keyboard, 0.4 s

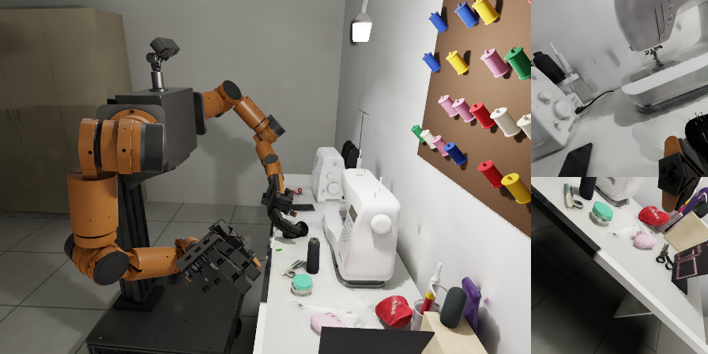R -43 520 681, 79 61 -5, 8 -1 100, 150, tips -94 -46 167, -184 -207 116, -160 -231 112, -38 -91 42, -19 -109 35. L 133 630 1234, 85 52 11, 25 -22 -94, 127, tips -95 55 162, -161 189 136, -137 212 134, -37 91 43, -19 109 34. Camera 715, 0 34 94, 100 0 0

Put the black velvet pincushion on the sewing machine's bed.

L> d10 f20 w3 q1 x22 thumb 0 6 -3 index 17 -17 11 middle 17 -18 11
